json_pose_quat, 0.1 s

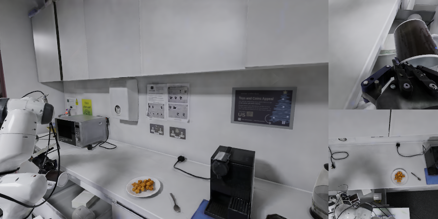R 292 389 5, 39 -62 -68, -91 -39 -16, 8. Camera -102 -773 562, 80 58 -14, 58 -81 -1
{"arm": {"position": [0.292, 0.389, 0.005], "rotation": [0.153, 0.746, -0.532, 0.369], "gripper": 0.008}}

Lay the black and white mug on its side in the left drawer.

{"arm": {"position": [0.309, 0.392, -0.056], "rotation": [0.145, 0.731, -0.542, 0.389], "gripper": 0.000}}
